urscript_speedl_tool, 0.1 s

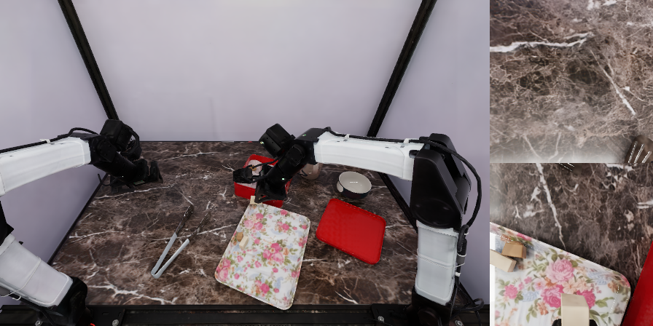R 41 534 463, -48 88 5, 1 -6 100, 15. L -311 535 518, 19 90 39, 96 -26 13, 95. Camera 658, 0 65 76, 100 0 0

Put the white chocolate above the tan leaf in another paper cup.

speedl(in_tool([-0.064, 0.235, -0.019, 0.07, 0.22, -0.27]), a=5) # right
rq_move(233) # right
speedl(in_tool([0.000, 0.000, 0.000, 0.00, 0.00, 0.00]), a=5) # left
rq_move(0) # left
